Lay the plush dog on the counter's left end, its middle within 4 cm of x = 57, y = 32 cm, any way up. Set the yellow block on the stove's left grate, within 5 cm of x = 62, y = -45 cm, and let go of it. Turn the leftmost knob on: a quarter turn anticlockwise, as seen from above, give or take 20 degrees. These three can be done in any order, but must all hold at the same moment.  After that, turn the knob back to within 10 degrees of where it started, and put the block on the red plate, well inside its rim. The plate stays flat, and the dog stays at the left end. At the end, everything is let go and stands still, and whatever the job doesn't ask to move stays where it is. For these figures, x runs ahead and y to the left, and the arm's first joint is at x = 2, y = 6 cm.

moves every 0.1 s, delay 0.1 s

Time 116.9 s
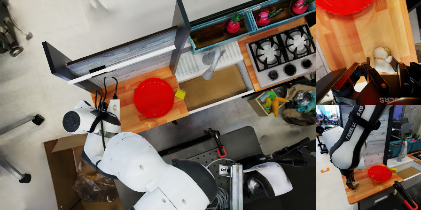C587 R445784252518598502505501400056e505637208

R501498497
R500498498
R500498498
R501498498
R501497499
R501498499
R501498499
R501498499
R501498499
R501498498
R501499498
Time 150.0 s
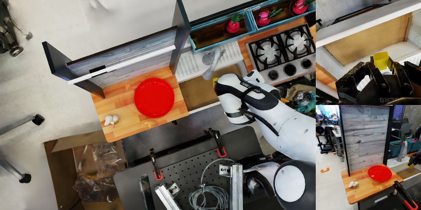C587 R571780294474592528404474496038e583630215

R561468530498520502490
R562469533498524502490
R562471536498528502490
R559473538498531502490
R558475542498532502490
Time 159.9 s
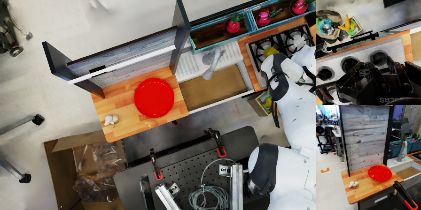C587 R628783303500600500401500485040e579648220

R501500499500454500490
R501500499501453500490
R501500499501453500490
R502500499501453499490
R502500500501453499490
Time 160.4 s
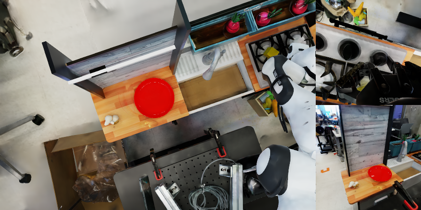C587 R628783302499600499423499437040e583648219

R502500500501453499490
R502500500501452499490
R502500500501457499490
R502500500502463499490
R502500500502476498490
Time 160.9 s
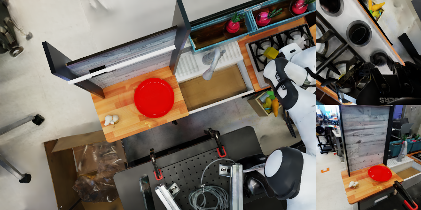C587 R628783302498600499475499403040e587647217

R502500501501486498490
R502500501501493498490
R502500501501496498490
R502500501501498498490
hold
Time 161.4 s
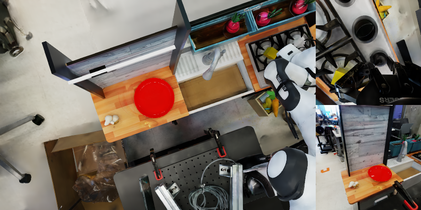C587 R628783302498600499486499401040e588647216

hold
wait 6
R502500501501510498490
R502500501501522498490
R502500501501535498490
R502500501501543498490
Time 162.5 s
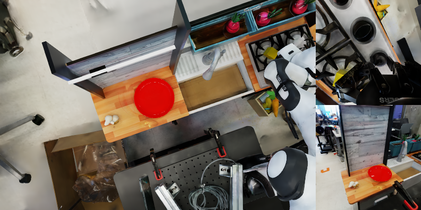C587 R628783302498600499472499404040e588647217

R502500501500547497490
R502500500500549497490
R502500500500549497490
R502500500500550497490
R502500500500550497490
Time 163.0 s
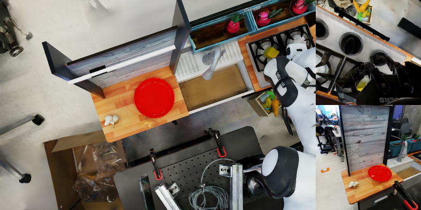C587 R628783302497600500424498435040e585648218

R502500500499551497490
R502500500499550497490
R501500499499550497490
R501500499499545497490
R501500499499540497490
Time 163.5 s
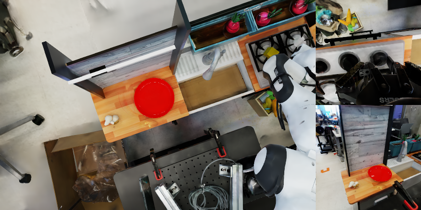C587 R628783303498600501401498490040e581648220

R501500499499527498490
R501500499499517498490
R501500499499509498490
R501500499499506498490
R501500499499505498490
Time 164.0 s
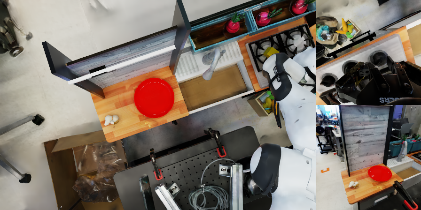C587 R628783303498600501401498510040e579648220

R501500499499504498490
R501500499499503498490
hold
hold
hold
